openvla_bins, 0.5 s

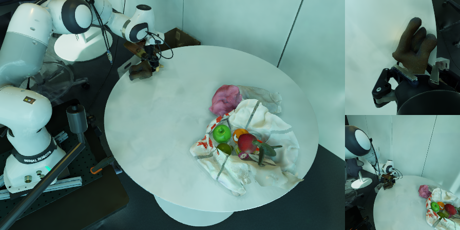R -130 -259 1474, -1 64 76, -68 -57 47, 86. Camera 999, 0 -64 -77

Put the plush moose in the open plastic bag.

129 127 126 127 128 128 85
